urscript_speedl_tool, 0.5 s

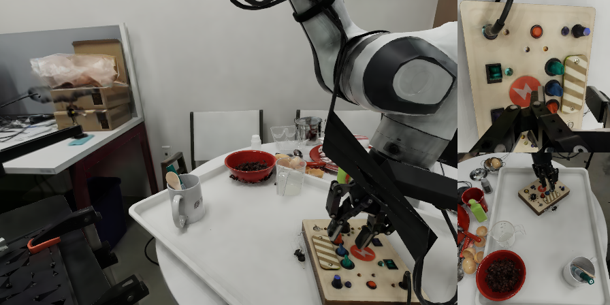R 186 327 361, -36 93 1, -93 -35 7, 46. Camera 399, -3 38 92, 100 7 0

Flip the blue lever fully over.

speedl(in_tool([0.000, -0.005, 0.016, 0.00, 0.00, 0.00]), a=5)
rq_move(115)
